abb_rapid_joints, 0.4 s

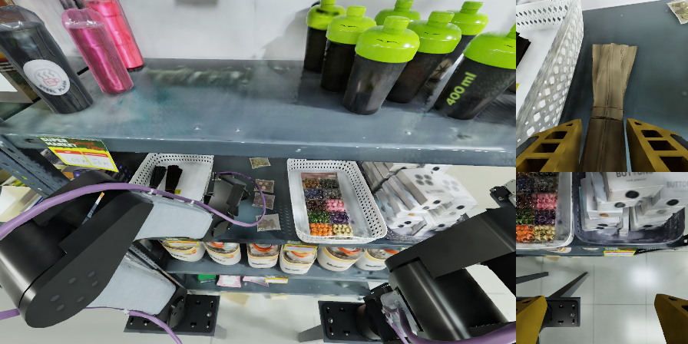R joints -79 68 73 -89 -27 -79, 110 -395 222, 46 0 -89, 2 -100 1, 93. L joints -29 85 23 14 -34 -19, 316 164 38, 76 23 -61, 15 -97 -17, 36. Camera -57 27 584, 67 2 -74, 4 -100 0
T_ROB_R: MoveAbsJ [-78.7,68.2,72.7,-88.7,-27.0,-78.7], vmax, fine, tool0;
T_ROB_R: g_MoveTo 93.0;
T_ROB_L: MoveAbsJ [-28.7,84.9,23.4,14.4,-34.3,-18.6], vmax, fine, tool0;
T_ROB_L: g_MoveTo 35.8;

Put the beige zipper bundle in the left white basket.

T_ROB_L: MoveAbsJ [-28.8,84.2,23.1,16.3,-34.9,-18.9], vmax, fine, tool0;
T_ROB_L: g_MoveTo 0.0;
